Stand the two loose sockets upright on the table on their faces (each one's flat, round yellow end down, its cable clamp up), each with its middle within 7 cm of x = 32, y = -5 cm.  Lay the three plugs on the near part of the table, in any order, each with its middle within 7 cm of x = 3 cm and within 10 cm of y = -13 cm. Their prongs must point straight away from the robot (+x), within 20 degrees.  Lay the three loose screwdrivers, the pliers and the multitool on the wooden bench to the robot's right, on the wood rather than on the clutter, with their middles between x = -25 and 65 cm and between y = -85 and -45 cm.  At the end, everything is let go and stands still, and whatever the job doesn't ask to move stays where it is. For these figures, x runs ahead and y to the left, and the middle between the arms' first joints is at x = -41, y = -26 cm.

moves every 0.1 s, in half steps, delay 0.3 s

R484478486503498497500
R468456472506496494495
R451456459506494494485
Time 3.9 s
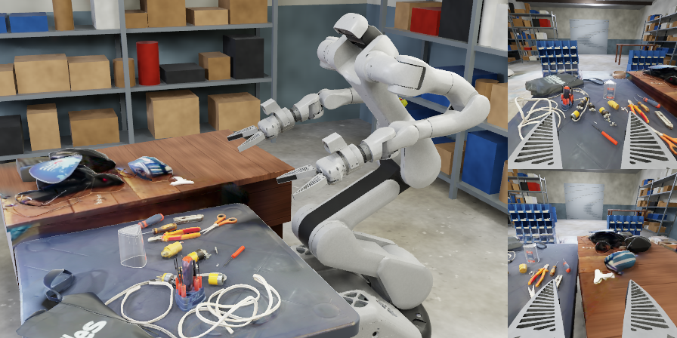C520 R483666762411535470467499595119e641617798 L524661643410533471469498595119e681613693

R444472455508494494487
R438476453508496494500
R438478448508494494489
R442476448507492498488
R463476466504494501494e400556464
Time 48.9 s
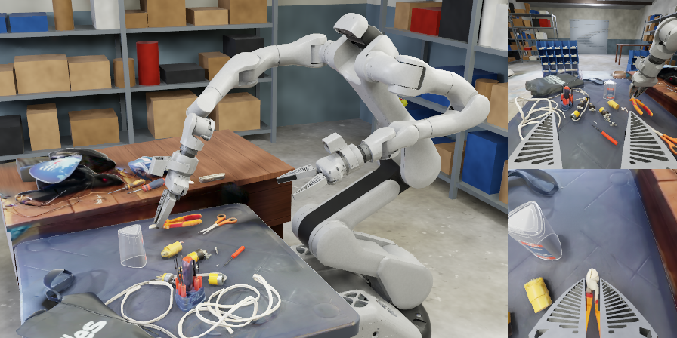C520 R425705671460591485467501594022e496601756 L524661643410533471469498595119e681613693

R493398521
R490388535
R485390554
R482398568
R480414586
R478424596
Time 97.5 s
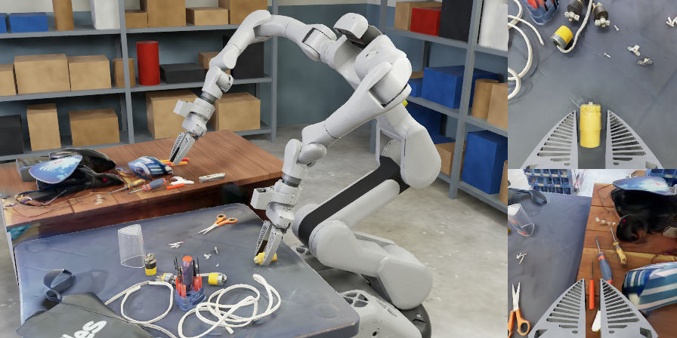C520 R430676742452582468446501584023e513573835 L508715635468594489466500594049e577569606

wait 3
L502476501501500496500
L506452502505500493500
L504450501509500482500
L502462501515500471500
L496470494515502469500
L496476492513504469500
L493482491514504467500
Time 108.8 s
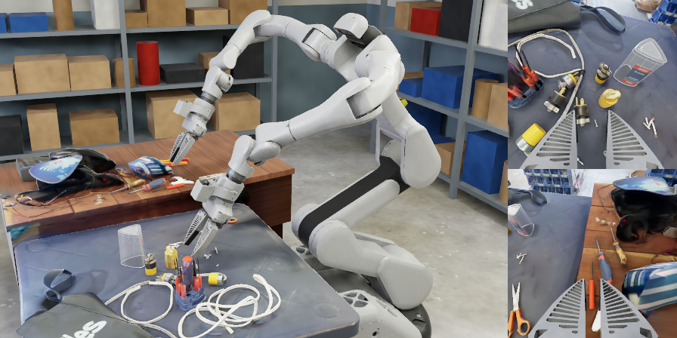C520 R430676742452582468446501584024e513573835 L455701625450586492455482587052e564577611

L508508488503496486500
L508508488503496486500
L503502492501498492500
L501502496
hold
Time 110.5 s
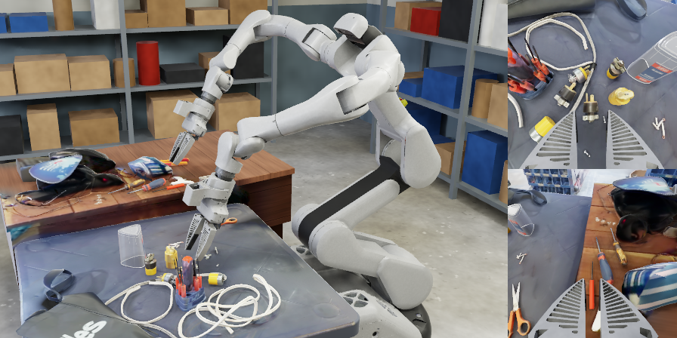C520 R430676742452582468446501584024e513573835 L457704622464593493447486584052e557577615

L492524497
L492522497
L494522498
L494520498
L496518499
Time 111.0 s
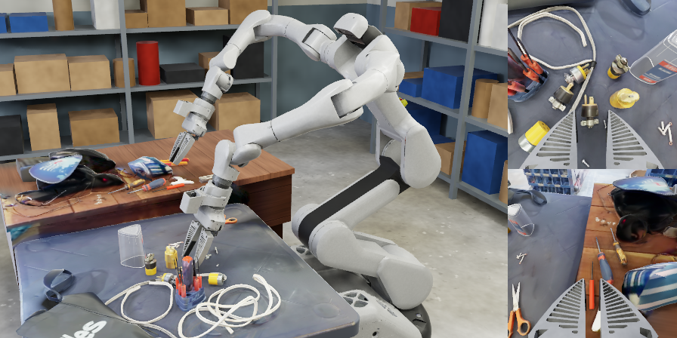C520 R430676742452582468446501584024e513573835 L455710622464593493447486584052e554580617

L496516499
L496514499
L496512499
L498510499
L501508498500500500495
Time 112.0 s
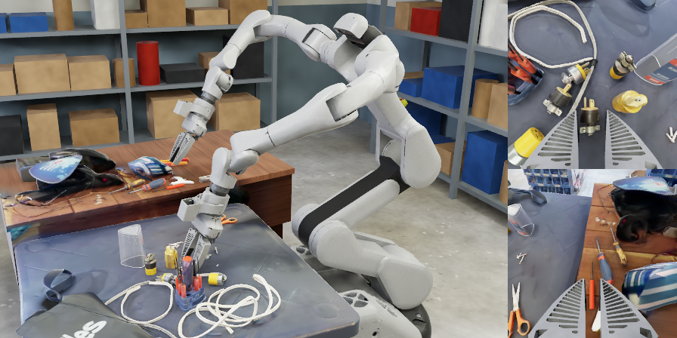C520 R430676742452582468446501584024e513573835 L453715621464593493447486583045e551583620

L502502501500502500492
L502502501500500500492
L502502501500500500495
L500502500500500500495
L506488500500500500506
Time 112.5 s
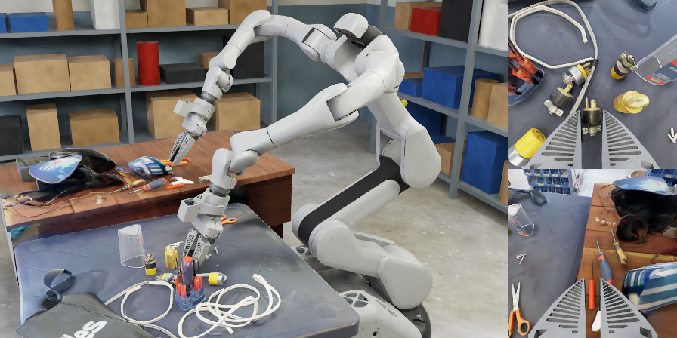C520 R430676742452582468446501584024e513573835 L453715621464593493447486583034e551583619

L512472502
L518442502
L521422505e551470463
L508444501e537484475
L507486498
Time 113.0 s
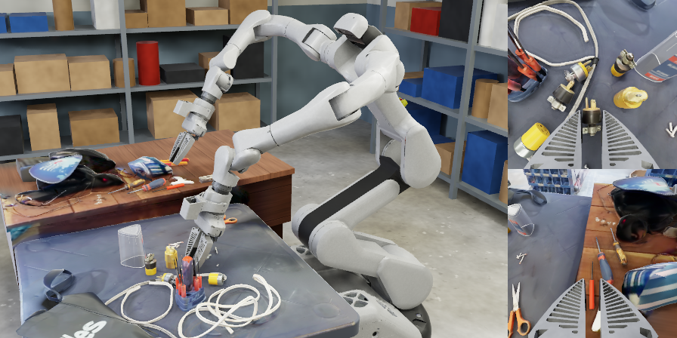C520 R430676742452582468446501584024e513573835 L456712621465593493447486584034e554581618

L503498499
hold
hold
L519502524497502501508
L536506549497506501500
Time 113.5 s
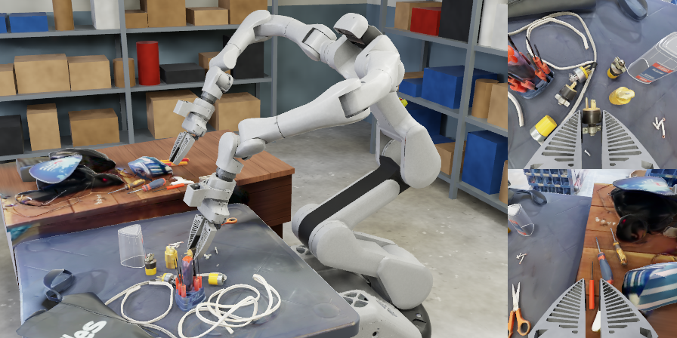C520 R430676742452582468446501584024e513573835 L458704622464593493447485583034e560578613

L527506537
L526506535499504502500
L535506544499506504500
L542508555499506504500
L540508555499506504500
L541510557499508504500
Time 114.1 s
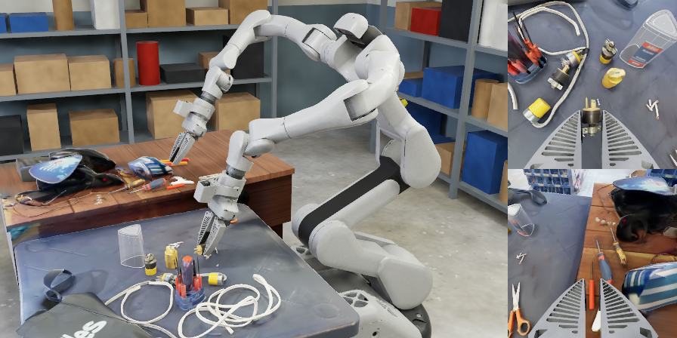C520 R430676742452582468446501584024e513573835 L465705632463593494451486586034e564579611

L542510555499508504500
L542508555499508502500
L541508557499508502500
L534506548499506504500
L531508543
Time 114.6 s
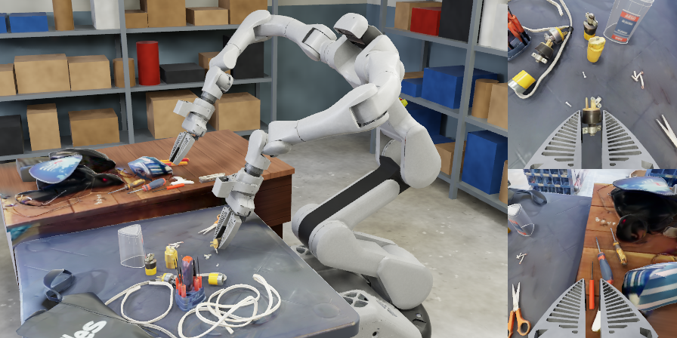C520 R430676742452582468446501584024e513573835 L476708646460592495458486590034e569582608

L529508538499504502500
L524508534
L513504522e490492505
L507510515499502502500e485492507
L493502514
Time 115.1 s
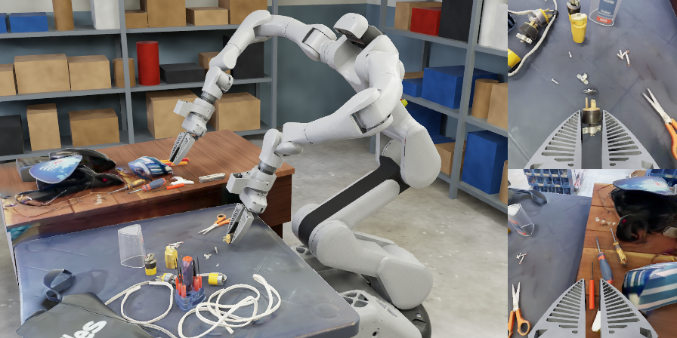C520 R430676742452582468446501584024e513573835 L485710658459591497463487592034e570585608

L498506512
L500508511
L501508509
L501508504e487490506
L499510502e485488507
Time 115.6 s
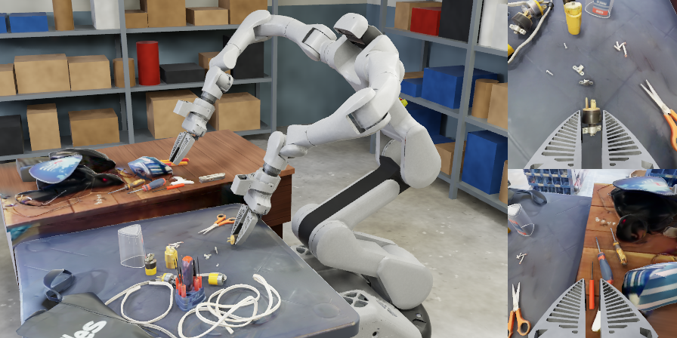C520 R430676742452582468446501584024e513573835 L488713661458591497464487592034e568585609

L487502500
L491508501
L493506502501500503516
L497504501502500501515
L498500499502500501509
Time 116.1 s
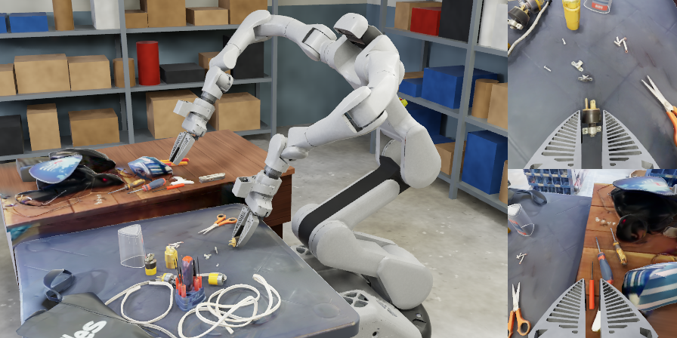C520 R430676742452582468446501584024e513573835 L488715662458591496464487593035e565585610

hold
Le494494504
Le492494504
L492496499
L494498498
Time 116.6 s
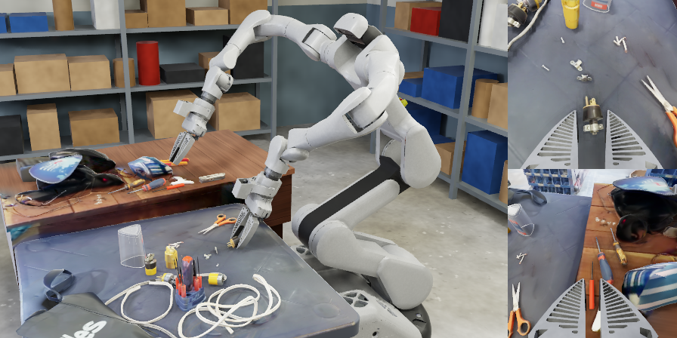C520 R430676742452582468446501584024e513573835 L489716662458591498465486592048e565585610

hold
hold
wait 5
L500498500
L500498500500500500495
L500498500498500499495
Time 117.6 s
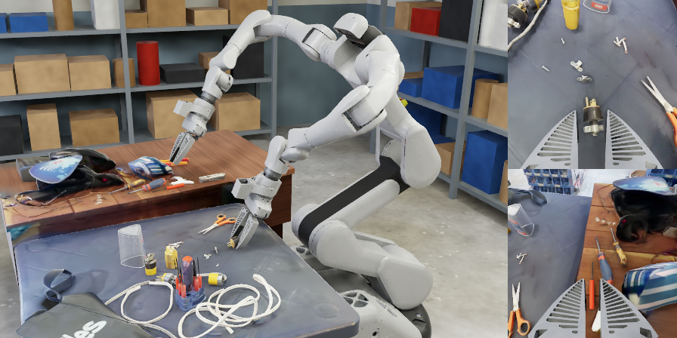C520 R430676742452582468446501584024e513573835 L488716662457590498464486592048e565584610

L502500501498500499492
L499500502500500500492
L500500500500500500492
L502500501500500500492
L502500501500500500492
L500500500500500500495
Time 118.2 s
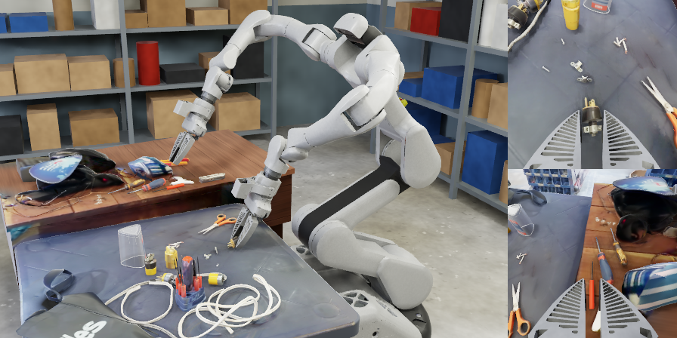C520 R430676742452582468446501584024e513573835 L488715662458591497464486592036e564584611

L500500500500500500495
L506486500500500500506
L515470501
L523446502e526462488
L533432503e535452485
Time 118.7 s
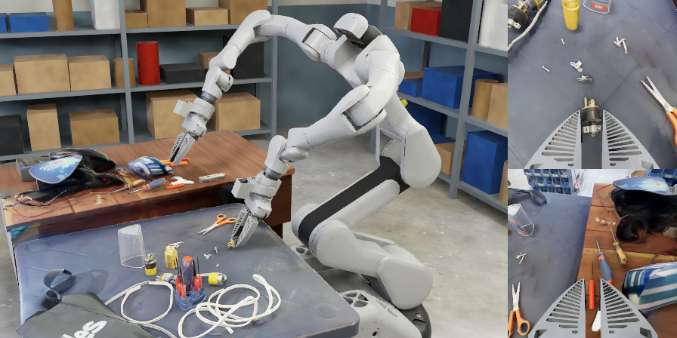C520 R430676742452582468446501584024e513573835 L488715662458591497464486592034e565583610

L513446500
L500478500
hold
hold
hold
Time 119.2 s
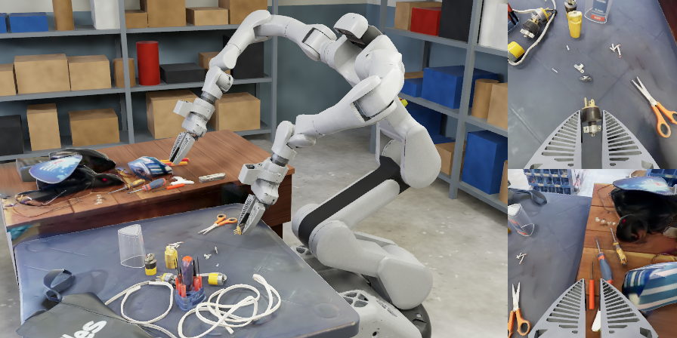C520 R430676742452582468446501584024e513573835 L493704662457590497464486592034e571577608

L503510473494504511508
L504520448488506523500
L503524444485504529500
L504522453489504526500
L508520467491502518500
L504520472493500514500
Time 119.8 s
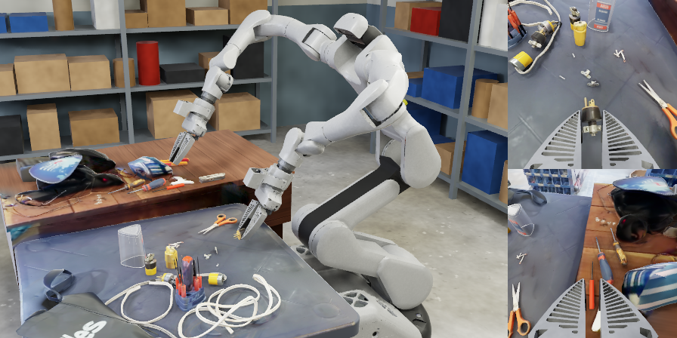C520 R430676742452582468446501584024e513573835 L493706655447585493469489594034e576581606

L502522477493500513500
L502522482495500509500e490518505
L502518488495502507500e485514505
L492504493497502508500
L493506495
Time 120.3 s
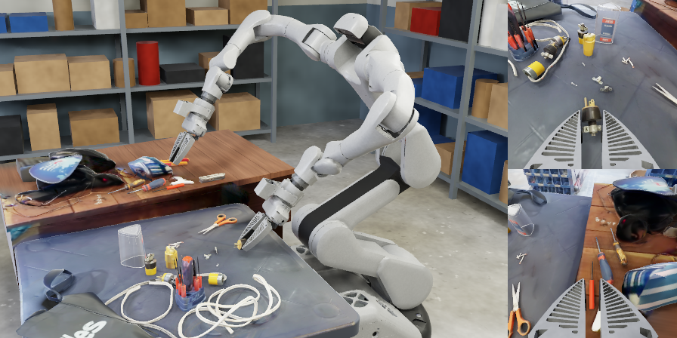C520 R430676742452582468446501584024e513573835 L494711648435575488472492596034e581589605

L498512499
L497512501
L495510502
L495508502
L499506502499502502515
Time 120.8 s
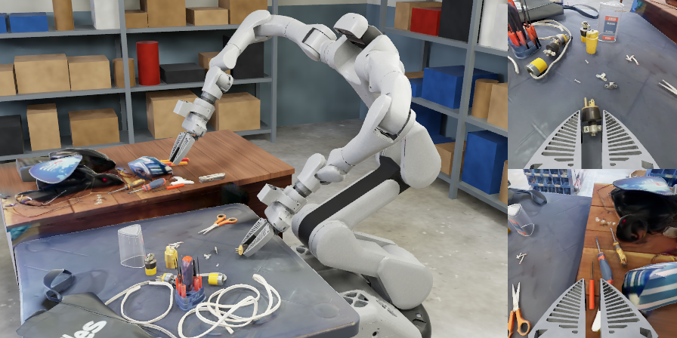C520 R430676742452582468446501584024e513573835 L494714646433573487473493596034e579592605

L503504503500502500515
L501502503500502500509
hold
hold
hold
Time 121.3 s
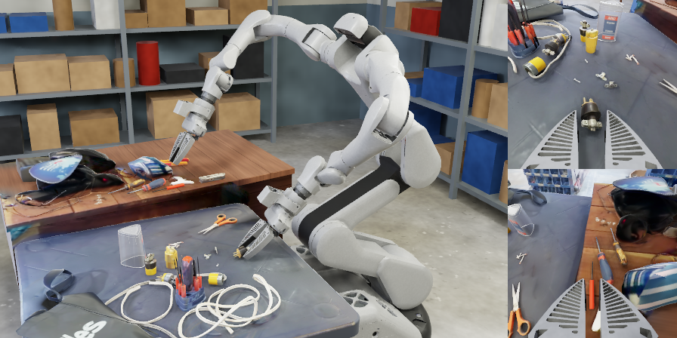C520 R430676742452582468446501584024e513573835 L494715646433573487473493596048e579592606

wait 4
L508464501501502498500
L518430502501504498500
L483418471502512494500
L451428434504518489500
L438448417504516489500
L440470423503514491500
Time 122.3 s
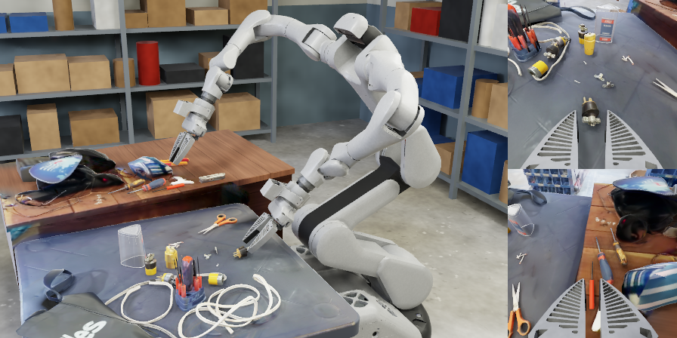C520 R430676742452582468446501584024e513573835 L497709647434575490477493597048e585587604

L448486433503514491500
L467492454500510494500
L469496457500510494500e454462509
L461500454505514491500e437460516
L440486436503516492500
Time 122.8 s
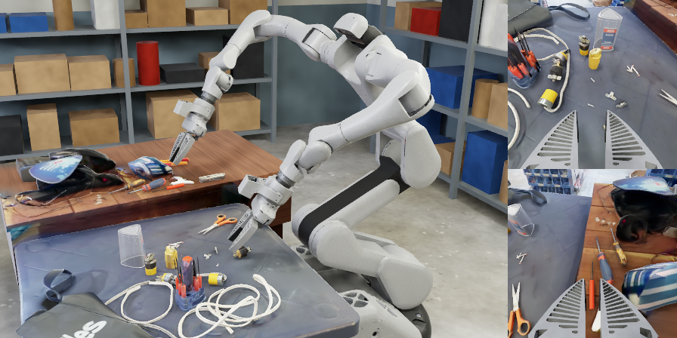C520 R430676742452582468446501584024e513573835 L485701631442581503491490599048e592572603

L462496457502512494500
L470502460502508494500
L464504453502508494500
L459504447500508494500
L473508463500506494500
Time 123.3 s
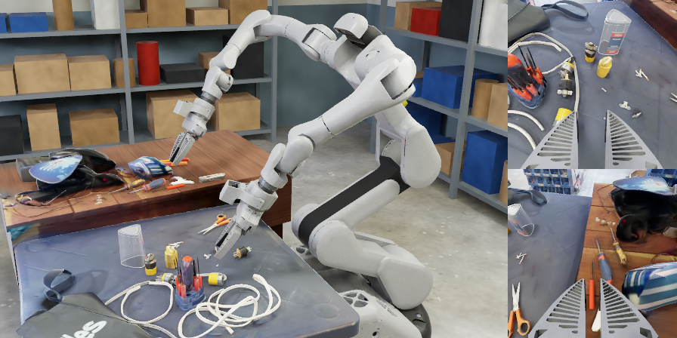C520 R430676742452582468446501584024e513573835 L476700620447584512502487599048e579566606

L474510472
L475510476
L479510482e479520505
L483510488e486520504
L494516487
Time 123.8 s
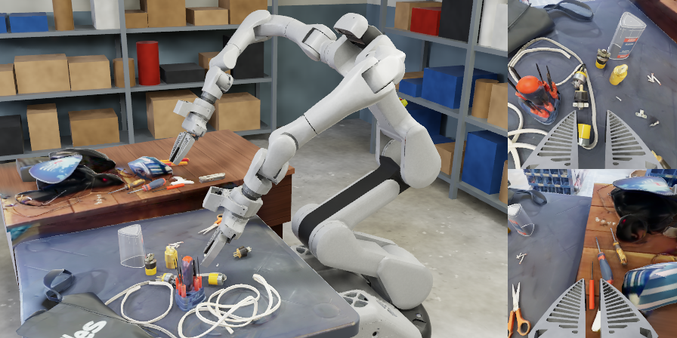C520 R430676742452582468446501584024e513573835 L467701609451586515506487599048e568566610

L493512489
L492506493
L491506495
L491504497
L491504497
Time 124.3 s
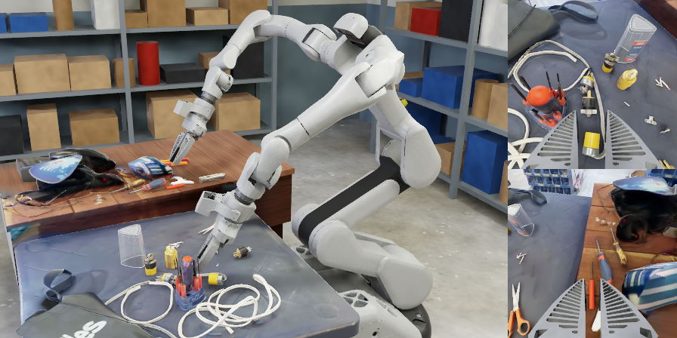C520 R430676742452582468446501584024e513573835 L463702605451586515506486599048e564569612

L491504497
L496504501
L499504504
L499502504
L499502504
